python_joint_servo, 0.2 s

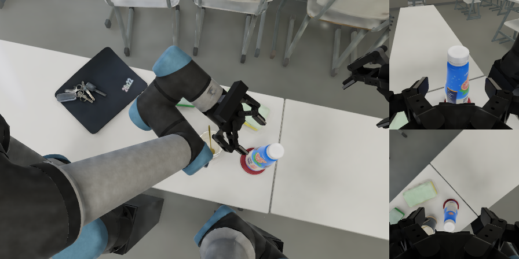R joints -208 -109 102 -84 -90 14, 380 -278 386, 2 0 -100, -67 -74 -1, 85. L joints -219 -78 133 -175 -145 55, 320 -122 203, -30 -81 -50, -94 34 0, 85. Camera 156 4 810, 24 4 -97, 22 -98 1
right.servo_j([-3.631, -1.896, 1.775, -1.470, -1.563, 0.247])
right.gripper.move(0.085)
left.servo_j([-3.829, -1.355, 2.323, -3.061, -2.528, 0.955])
left.gripper.move(0.085)

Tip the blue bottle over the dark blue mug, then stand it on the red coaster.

left.servo_j([-3.811, -1.386, 2.324, -3.009, -2.537, 0.985])
